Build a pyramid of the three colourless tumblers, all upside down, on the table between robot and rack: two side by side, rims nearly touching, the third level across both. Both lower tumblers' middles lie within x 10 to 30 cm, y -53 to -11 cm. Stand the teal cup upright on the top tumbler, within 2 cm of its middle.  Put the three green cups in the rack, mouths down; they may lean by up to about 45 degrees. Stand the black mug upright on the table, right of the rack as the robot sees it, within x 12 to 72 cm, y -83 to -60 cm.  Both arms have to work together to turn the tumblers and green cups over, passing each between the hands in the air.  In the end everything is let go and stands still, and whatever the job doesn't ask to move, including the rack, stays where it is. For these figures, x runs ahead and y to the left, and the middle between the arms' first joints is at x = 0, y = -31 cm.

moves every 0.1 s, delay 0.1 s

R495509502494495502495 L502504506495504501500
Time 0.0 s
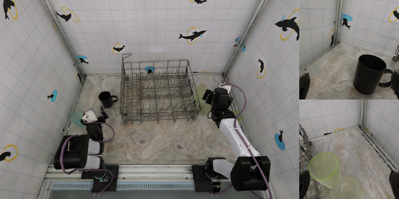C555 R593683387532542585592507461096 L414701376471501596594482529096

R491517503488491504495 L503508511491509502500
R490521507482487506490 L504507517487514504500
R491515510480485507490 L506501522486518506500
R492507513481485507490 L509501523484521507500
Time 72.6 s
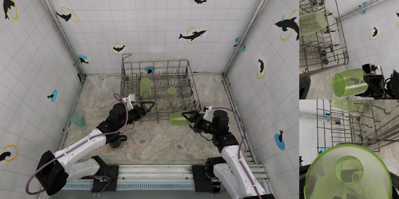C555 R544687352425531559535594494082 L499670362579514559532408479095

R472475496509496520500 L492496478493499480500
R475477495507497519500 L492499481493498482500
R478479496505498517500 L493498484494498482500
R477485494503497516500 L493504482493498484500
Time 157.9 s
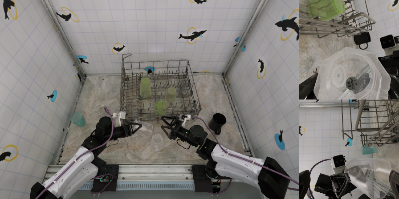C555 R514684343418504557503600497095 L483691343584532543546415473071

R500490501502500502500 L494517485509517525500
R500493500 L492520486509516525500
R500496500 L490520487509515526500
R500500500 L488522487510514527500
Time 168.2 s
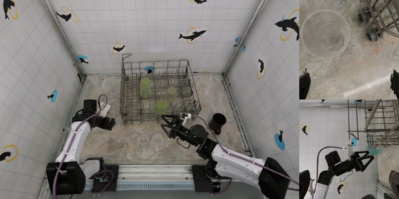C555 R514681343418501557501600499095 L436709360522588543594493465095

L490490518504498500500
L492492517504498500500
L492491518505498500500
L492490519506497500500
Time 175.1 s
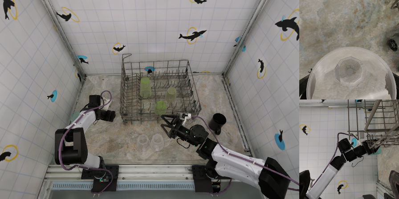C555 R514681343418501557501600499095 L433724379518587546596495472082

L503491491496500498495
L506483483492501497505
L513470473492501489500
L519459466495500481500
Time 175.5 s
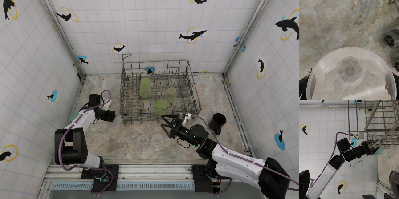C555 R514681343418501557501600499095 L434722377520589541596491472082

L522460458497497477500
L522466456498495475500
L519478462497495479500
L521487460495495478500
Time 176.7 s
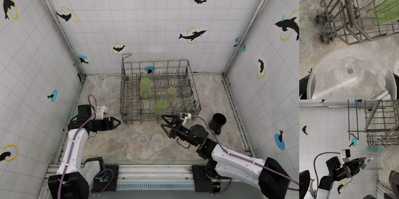C555 R514681343418501557501600499095 L451700352561566544578440483082

L539468502505496471500
L539465507506495471500
L537467507503494470500
L536469505501494469500
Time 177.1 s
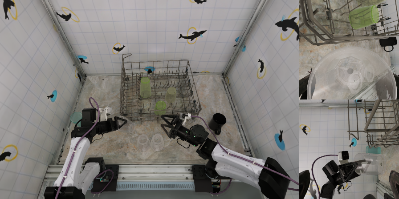C555 R514681343418501557501600499095 L462694350573550546562423486082

L533468505501493468500
L532464507502493467500
L529461508503493467500
L525460510503492468500
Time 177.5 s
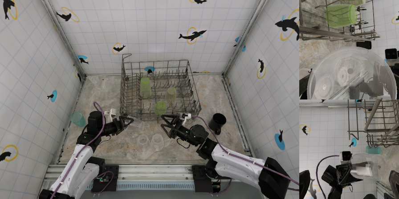C555 R514681343418501557501600499095 L473690349583532546539408494082

L515464511505491475500
L512465511505491477500
L510468510505492479500
L510473508504493480500
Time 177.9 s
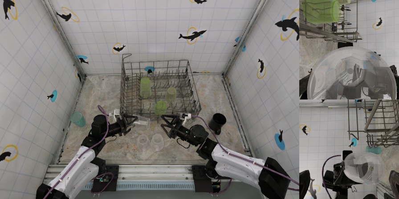C555 R514681343418501557501600499095 L480686349586517547519402500082

L506476508504493484500
L504477508505493486500
L503479508505493488500
L503481506505493489500
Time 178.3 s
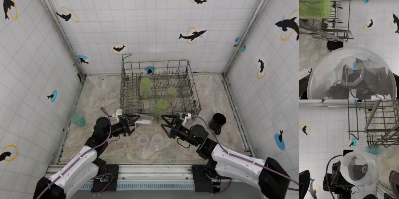C555 R514681343418501557501600499095 L484685349587510547508400505082

L504482506505494489500
L503482506505494489500
L501483507506494490500
L498482506507494492500
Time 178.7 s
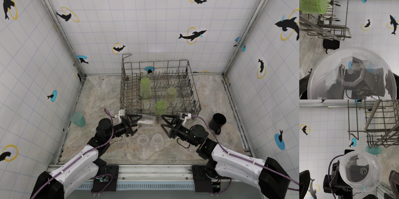C555 R514681343418501557501600499095 L487685349588507547503400509082

L496482506508494493500
L495482506508494493500
L495483505508494494500
L495484505508495494500
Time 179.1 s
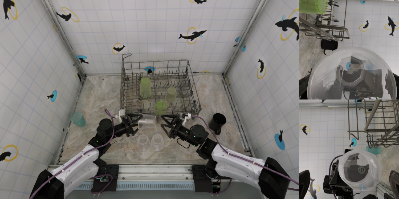C555 R514681343418501557501600499095 L487684349587506548502400509082

L495485505508495494500
L495485504507496495500
L496484503507497495500
L497485502506498496500
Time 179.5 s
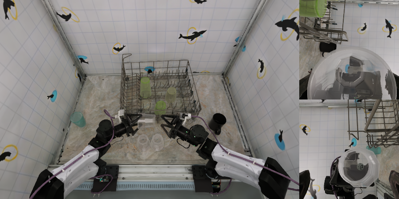C555 R514681343418501557501600499095 L486684350586503551499400507082

L498488501505499497500
L499493500503499499500
L500498499
hold
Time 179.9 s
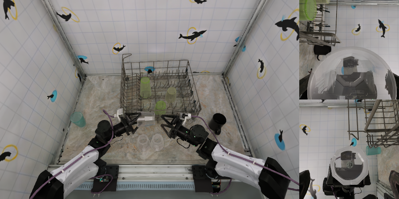C555 R514681343418501557501600499095 L486680350585498552496400502082

L500502500
L501503500
L501503500
L501503500
L501503500
L501503500
L501503500
L501503500
L501503500
L500503500
L500503500
L500503500
R500499499500502501500 L504502501499496500500
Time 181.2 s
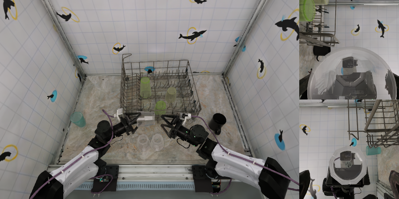C555 R514681343418501557501600499095 L486679350585497553496400501082

R499498499501504501500 L507502502499491500500
R496498494501504501500 L514502495499492500500
R495498492501504501500 L514501493499493500500
R497498495500504501500 L508501497499493500500
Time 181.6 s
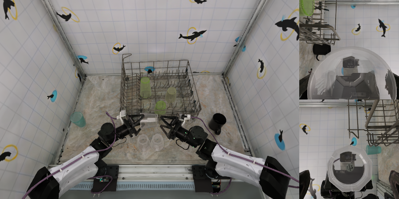C555 R512681341418501557501600500095 L491680347584498554497400501082

R499499498500504501500 L505500498499494500500
R500499498500503501500 L503499498500496500500
R499499497 L505498495
R499499497 L505497495500499499500
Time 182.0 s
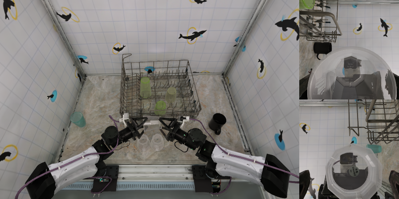C555 R511681339418501558501600500095 L494681344583499555498400502082

R500499498 L502497498
R500499499500501501500 L501497498500499499500
R500499498 L502497497500500499500
R499499497500500501500 L504497494500502499500
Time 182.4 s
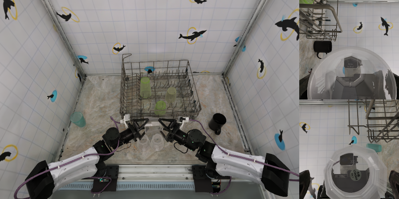C555 R511681338418501558501600500095 L495681342584499555498400502082

R498499496 L504496494
R499499497 L503496496500502499500
R500499499500500501495 L502496498
R501499500500501501495 L500496500
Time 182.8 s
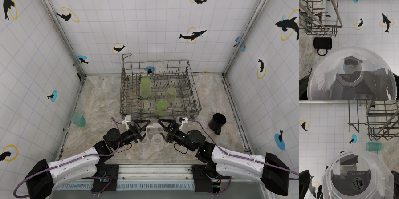C555 R510681337418501557501600500094 L497681341585500553498400502082

R501499500500501501490 L500495500
R501499501500501501490 L500495500
R501499501500501501490 L500495500
R501498500500501501490 L500496500
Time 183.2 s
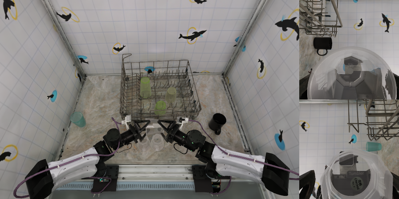C555 R510681337418501557501600500081 L497681341585499553498400502082

R501497500501501501490 L501496499
R501497500501500502490 L501498499
R501496500501500502490
R500497500501500502490
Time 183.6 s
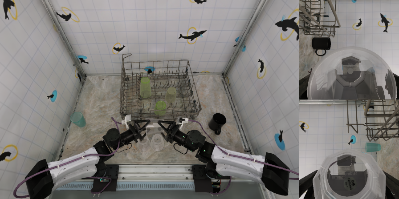C555 R510681337418502557502600499070 L497680341585498553497400501082

R500497500501500502495
R501497500501500502495
R500496500501500502495
R500496500501500501505
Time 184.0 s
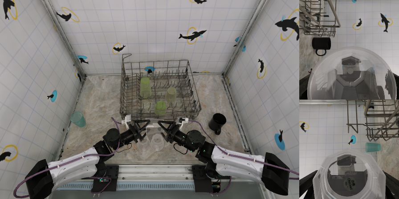C555 R510681337418501557501600500070 L497680341585499553498400501082

R500496500
R500496500
R500496500
R500497500
R500497500
R500497500
R500497500
R500497500
R500497500
R500497500
R500497500
R500497500
R500497500
R500497500
R500497500
R500497500
R500497500
R500498500
R500498500
R500498500
R500498500
R500498500
R500498500
R500498500 L500500500500500499514
R500498500 L499500500500500499514
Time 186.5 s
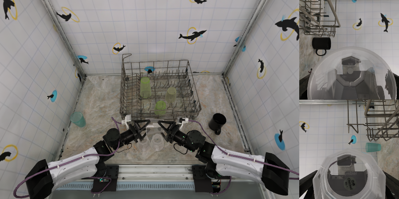C555 R510681337418501557501600500070 L497680341585499553497400502084

L500500500501500500509
R500503500 L500501500503500501500
R500504500 L500501500503500502500
R500504500 L500501501503500502500
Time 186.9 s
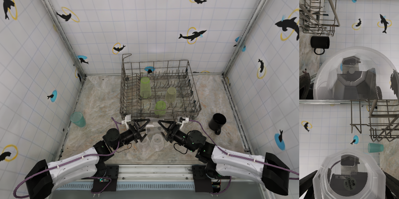C555 R510680337418499557500600502070 L497680340585498553496400504095

R500506502498495498500 L497503501502505502500
R501508504497491497500 L495505502502511502500
R503512506497490494500 L487507513500507504500
R502516504498489490500 L483511519498504506500
R500519500498489488500 L484512519497502507500
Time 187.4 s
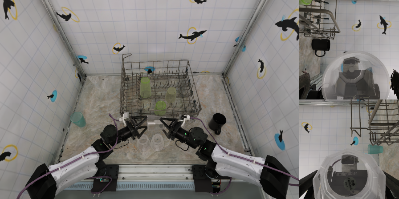C555 R513679341417499556500600502070 L492680346585499552496400504095

R498525495500488482500 L479515515496500512500
R497531490501488477500 L474516510495500516500
R497531489500489479500 L478514504495500515500
R498531487502489478500 L475519497492501517500
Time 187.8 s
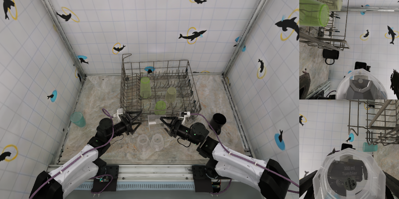C555 R513680342414504551509599508070 L484683353581509557505400508095

R499532486503488476500 L472528492488502520500
R499529487501489479500 L475526492489502517500
R500526486502489478500 L472527488488503518500
R501528484503488477500 L469528485486503519500
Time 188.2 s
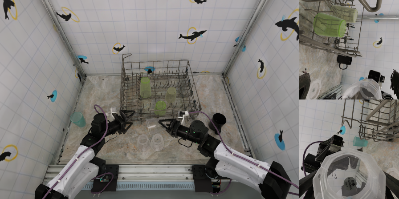C555 R513681339412513545523596516070 L475687355576525559520403516095

R502527486502489480500 L474522487489503516500
R503528485502488478500 L473516489491502516500
R503529484503487477500 L469516491492502517500
R503526486501489480500 L473511494494501514500
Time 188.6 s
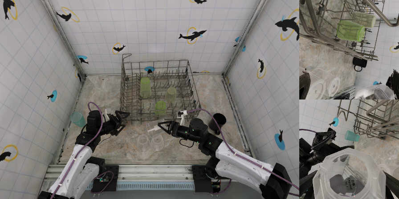C555 R513683337411522540535590527070 L465691354569542560534409524095

R504526487502489479500 L472511496495501515500
R505529486502488477500 L470514496494502517500
R505528487501489479500 L472511498495501515500
R505529487501488479500 L469511500495501516500
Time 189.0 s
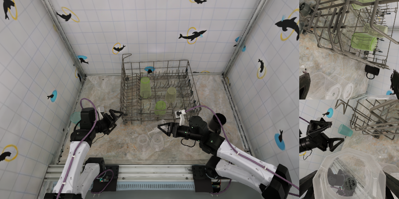C555 R513682336412530537544581539070 L454692356559553562546416528095

R505532486501488477500 L465513500495500518500
R505530486500489478500 L466512501495499517500
R505529486501488478500 L464511501495499518500
R506529487502488477500 L462514501494499520500
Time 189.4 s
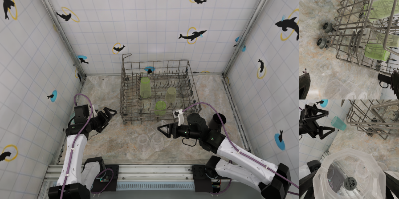C555 R514683335415539534552570549070 L444693359548562562558424531095

R505530487501489478500 L465513501494499518500
R506528486502489478500 L462512500494499519500
R506528485503489477500 L459513500493498519500
R507527487502491478500 L463512499493498517500
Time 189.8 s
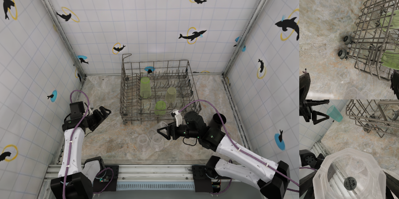C555 R513684333417547530555558560070 L433696362535571561568436536095

R507527488502491477500 L461512498492498518500
R509528488503490476500 L459512497492498519500
R509527488502491478500 L461510497492498517500
R510527487502491477500 L459510497492498517500
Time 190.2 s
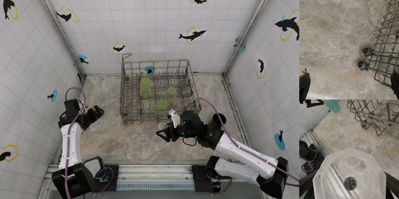C555 R513684332421555528556545570070 L421698363519578559577450541095

R511527486502490476500 L457509497491498518500
R511526487502491477500 L460508497492498516500
R513527487503491476500 L458506498492498517500
R514528486503490475500 L456505499492498517500
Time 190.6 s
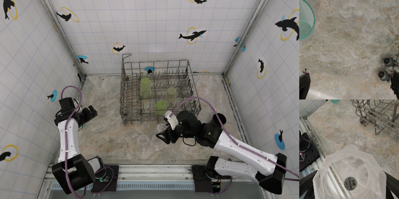C555 R512684330426562527554531578070 L409700364505583555582465545095

R514527487502492476500 L460503500493498515500
R515527489501492477500 L462504501494498514500
R516527490501493477500 L466503502495499513500
R516527491500494478500 L468503503496499512500
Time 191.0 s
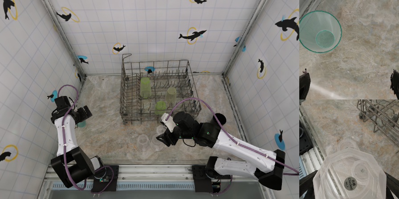C555 R512685328432568527551517584070 L399702364494586550584478549095

R515526490499495480500 L471502504497499511500
R515525491498496481500 L476501503497499509500
R514525491498496482500 L480502503497499508500
R513525492498496483500 L483504503497499507500
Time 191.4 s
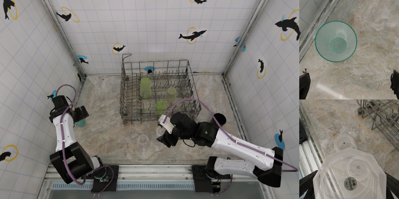C555 R513686327437573528548508587070 L393703365486587548585486550095

R513525492497496484500 L484506503497499507500
R512524492497497485500 L485507502497499506500
R511524492497497485500 L486508502497498506500
R511523492496497485500 L488509501497498505500
